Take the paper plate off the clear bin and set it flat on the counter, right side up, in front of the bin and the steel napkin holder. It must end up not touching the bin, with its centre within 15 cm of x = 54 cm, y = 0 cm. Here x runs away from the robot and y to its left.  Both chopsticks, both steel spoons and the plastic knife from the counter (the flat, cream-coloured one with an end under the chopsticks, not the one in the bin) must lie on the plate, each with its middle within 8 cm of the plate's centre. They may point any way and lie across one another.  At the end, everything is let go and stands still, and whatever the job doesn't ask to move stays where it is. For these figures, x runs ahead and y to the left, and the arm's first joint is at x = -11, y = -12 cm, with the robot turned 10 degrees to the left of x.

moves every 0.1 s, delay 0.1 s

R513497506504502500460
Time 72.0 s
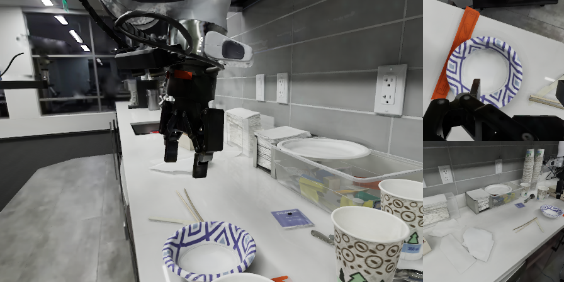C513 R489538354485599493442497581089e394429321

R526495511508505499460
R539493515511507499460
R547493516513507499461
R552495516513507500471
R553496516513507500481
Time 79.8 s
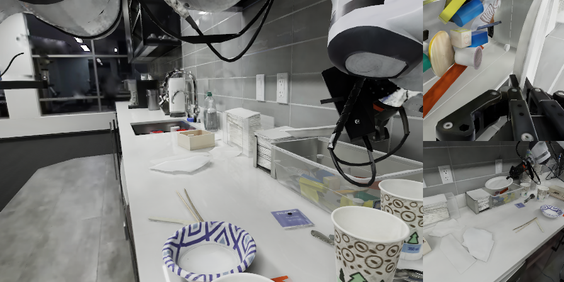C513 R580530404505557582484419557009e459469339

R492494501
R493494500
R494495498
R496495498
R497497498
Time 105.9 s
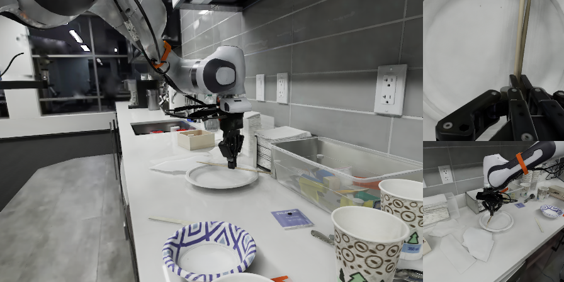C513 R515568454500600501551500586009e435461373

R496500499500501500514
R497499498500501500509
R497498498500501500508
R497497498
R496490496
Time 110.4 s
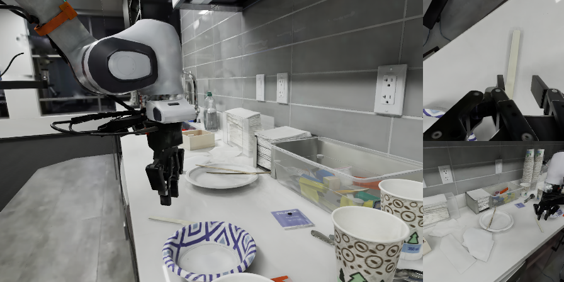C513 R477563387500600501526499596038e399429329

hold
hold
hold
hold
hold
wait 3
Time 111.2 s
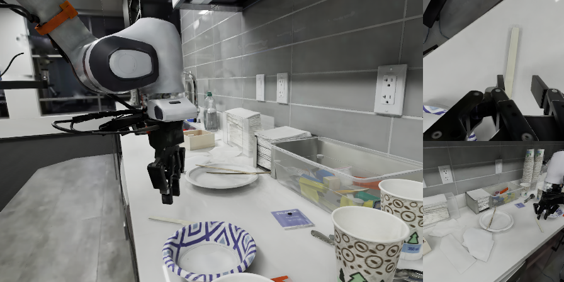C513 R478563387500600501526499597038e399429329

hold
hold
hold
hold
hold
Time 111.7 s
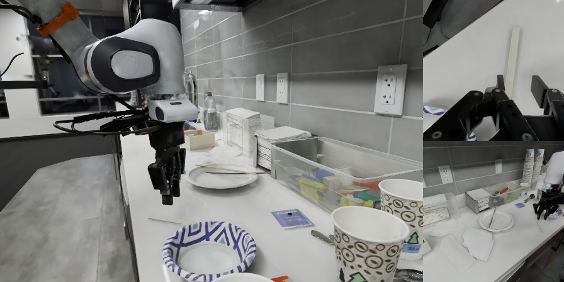C513 R478563387500600501526500597038e400429330

hold
R498506501500501500500
R497513501
R496520501500503500500
R496524502500503499500
R496525503501504499500
R495524504501505498500
R495520504502505498500
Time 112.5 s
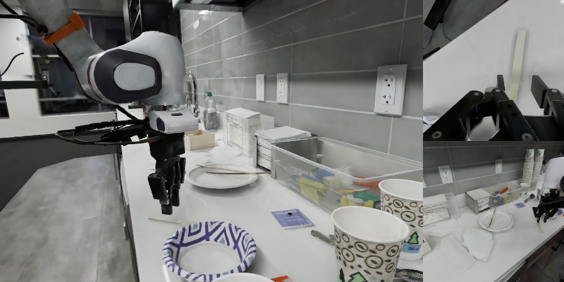C513 R477569386498600499526502596038e403430333

R496516504502504498500
R497513504502504498500
R497510504502504498500
R497509504502504499500
R496509504502503499500
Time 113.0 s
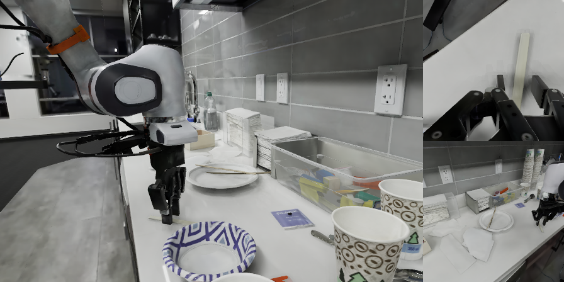C513 R477574386499600498527502596038e406431336

R497508505503503498500
R497507505503503498500
R497506505503503498500
R496505504503503499500
R495505504502503499462
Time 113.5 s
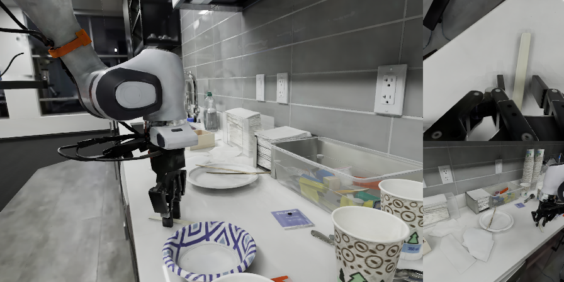C513 R477576387499600498527502596038e407431337

R495504504502503499462
R495504503502503499466
R494504501502504500477
R494504500501503500487
R495504500501502500488
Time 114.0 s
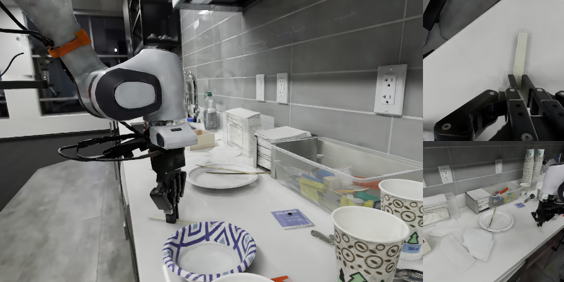C513 R477575388500600500528500596012e407431337

R495504499501502500488
R495504499501502500488
R495504499
R495504499
R495504499
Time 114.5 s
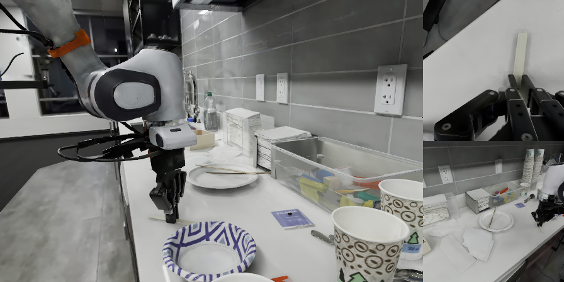C513 R477575388500600500529500596012e407431337

R495504499
R495504499
R495504499
R495504499
R495504499
R495504499
R495497499
R495491499
R497483504
R499475509
R505470520
R511467530
R516469538500502500490
R518473542500504500490
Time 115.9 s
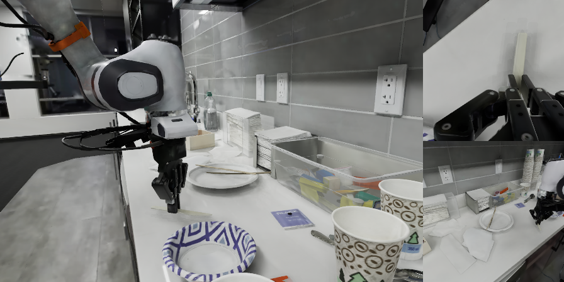C513 R478570393500600501530499595012e406431337

R520479544500506501490
R522485546499506501490
R523490547499507502490
R524492548499507502490
R525494548499507502490
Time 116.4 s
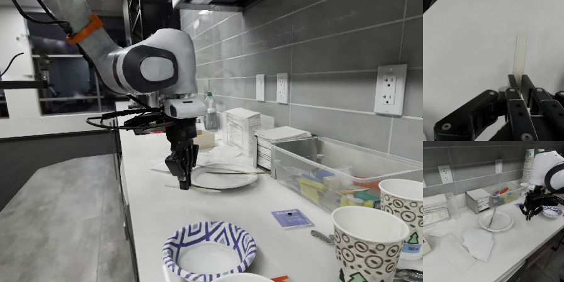C513 R484564408501600502536498593012e409432342

R525494548499507502490
R525495549499507501490
R525496549499507501490
R525497549498507501490
R525499549498507502490
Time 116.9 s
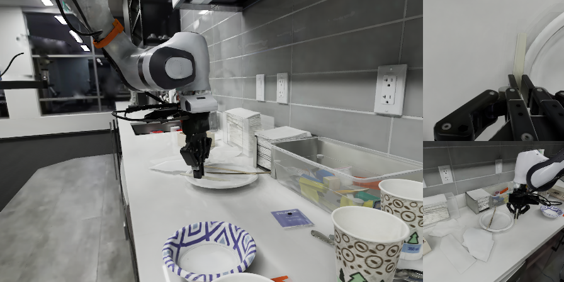C513 R492563424501600502543498590012e416437352

R525501549499507502490
R526503549499507501490
R524507546499505501490
R521508541499504501490
R518508535499503501490
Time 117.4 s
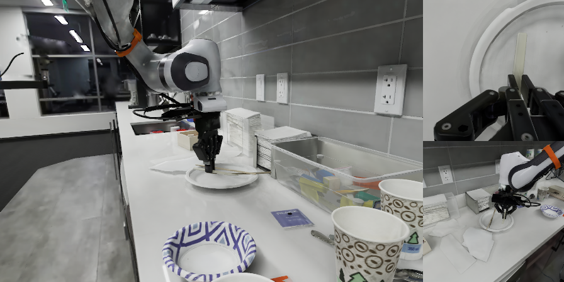C513 R499566441501600501550498587012e424446363

R515509527
R512508521
R509507516
R507505513
R506502511
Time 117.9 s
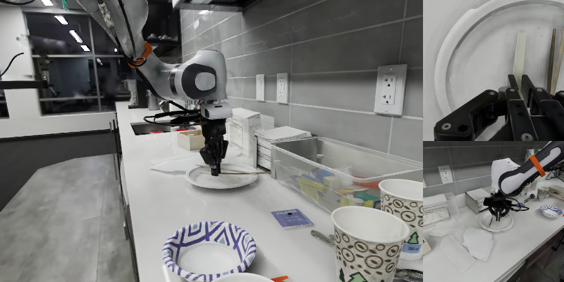C513 R503571447501600501551499586012e428452369

R504501509
R503501507
R502502506
R502502506
R503499506
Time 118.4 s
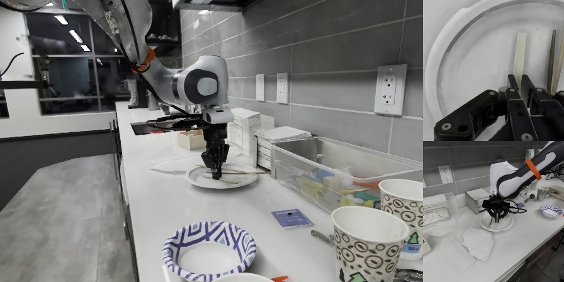C513 R503574448501600500551500586012e430454370

R503497506
R503497506
R503496506
R503496506
R503496506
R502497505
R501497503
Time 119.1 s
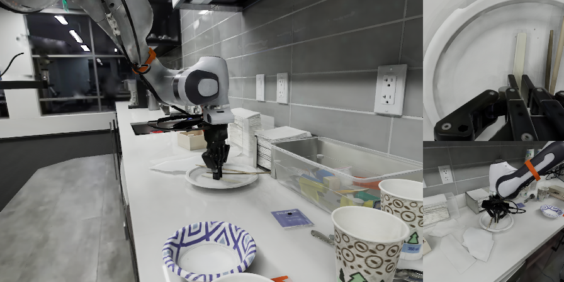C513 R504575449501600501551499586012e430455371

R500498501
R500498499
R499499499
hold
hold
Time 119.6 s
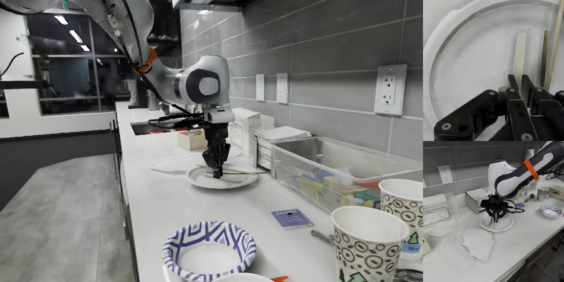C513 R504574450500600501552499586012e430455371

hold
R500499499500500500514
R500499499500500500509
R500499499500500500509
R500498499
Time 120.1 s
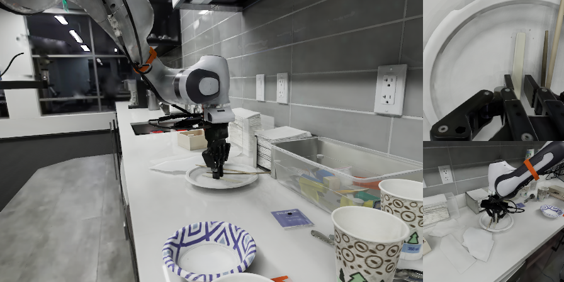C513 R504574450500600500552500586022e430455371

R501489497
R502480495
R508474484500500500540
R513470472500500500540
R518473461500499500537
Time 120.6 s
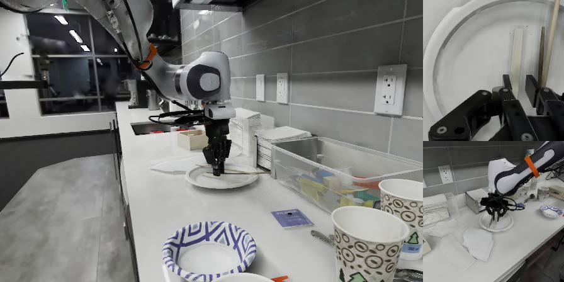C513 R506569448500600500553500585034e430454369

R519478455500499499528
R518484451499498499518
R515488450499498499508
R514490451499497498500
R514491451499497498500
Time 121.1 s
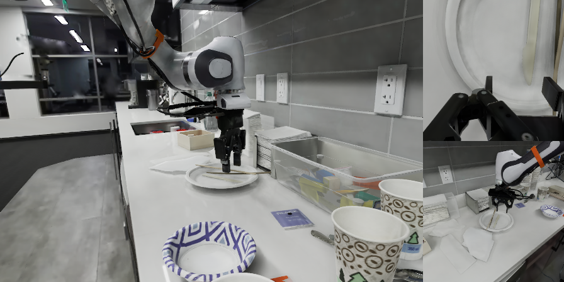C513 R515564435501600499554500584062e430450364

R515492451499497497500
R517492451499497497500
R518494451499497496500
R520494452499497496500
R520495452499497495500
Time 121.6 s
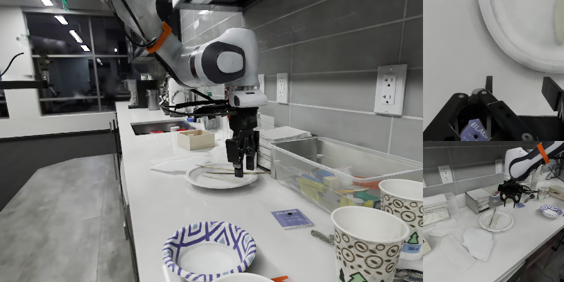C513 R522562419502600497556501583062e430447359

R520496452499497495500
R520497452499496495500
R520497452499496495500
R520497452498496495500
R520497452498496495500
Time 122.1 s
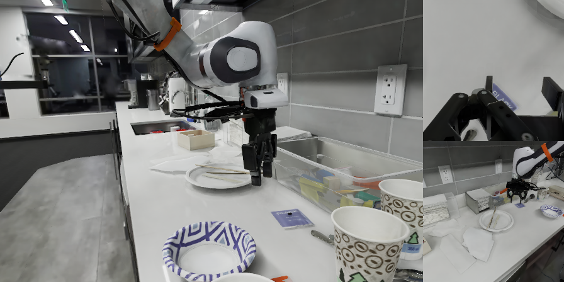C513 R531561402504600496557501582062e432446354

R520498453498496495500
R520498453499496495500
R521499453499497495500
R521499453498497495500
R514499466498496496500
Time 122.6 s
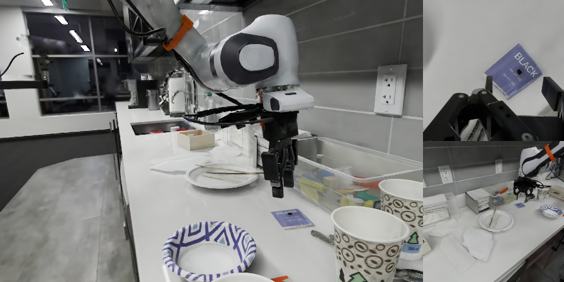C513 R539562386507600494557501582062e433446351

R513500470498496496500
R512501473499496496500
R513502473499496496500
R511503477499496496500
R510504480499496497500
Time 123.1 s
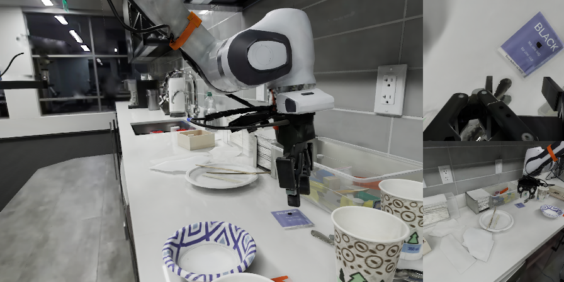C513 R544561376509599493558500581062e435446348

R509505483499495497500
R509506484499495497500
R509506485499496497500
R509506486499496497500
R509505487499496498500
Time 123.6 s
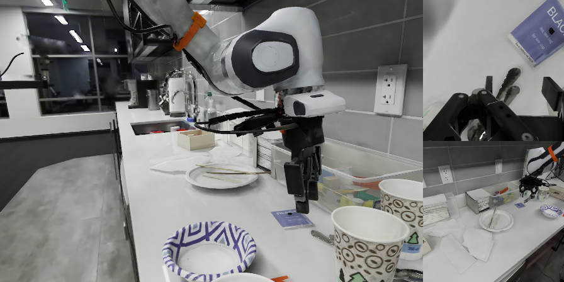C513 R546562371509599493558500582062e436446347

R509505487499496498500
R510505487499496497500
R509504490500496497500
R508503493500496497500
R506502495500496498500
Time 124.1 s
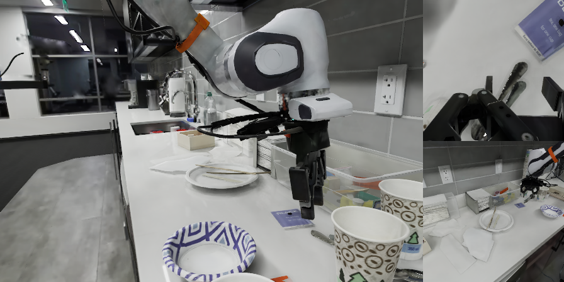C513 R547563368510599493557501582062e437446347

R506502497500497498500
R506502497500497498500
R506502497500497498500
R505502497500497498500
R503502498
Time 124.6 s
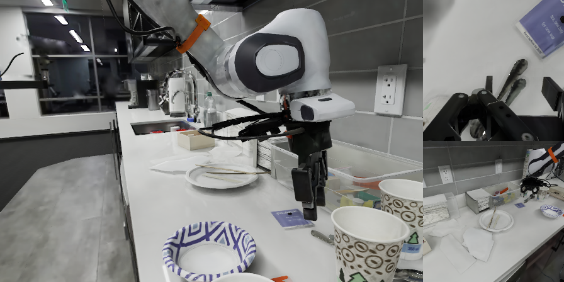C513 R548563367511599493556500583062e437447347

hold
hold
hold
R498499501
R498499500
R498499500
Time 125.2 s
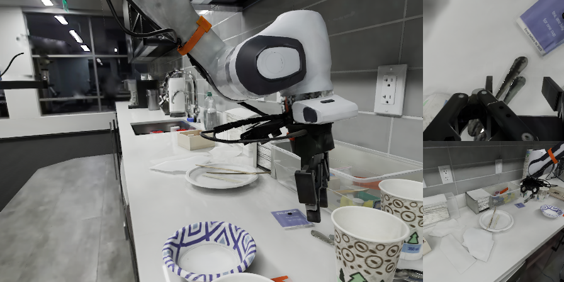C513 R549564367512599493555499584062e437447347

R498499499
R498499499
R499499499
R499498499
R499498500
R499505500
R500512501
R501519500500499500500
R502524501
R504527501499498500500
R506529501
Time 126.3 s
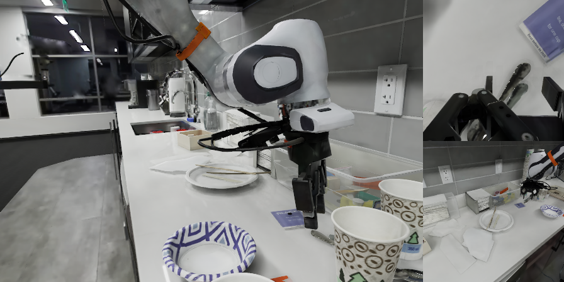C513 R548568367512599493554499584062e438448347

R506526501
R506522501
R506517501
R505513501
R505510501
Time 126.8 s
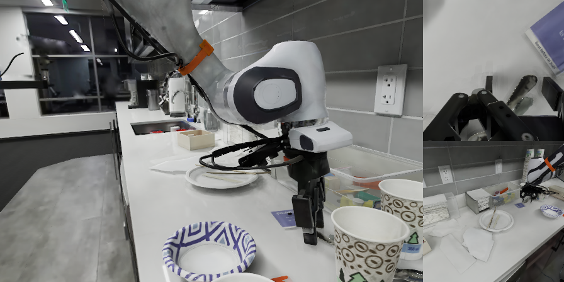C513 R548575367512599492553500585062e441450348

R505508501
R505508501
R505508501
R501507499501507500500
R497507497501514500500
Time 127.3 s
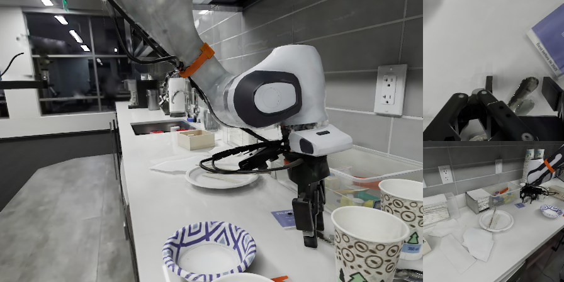C513 R549577367512599492553500585062e442451349

R496507497501515500500
R493507496500516501500
R490507496500517501500
R487507496500519502500
R486507497500516502500
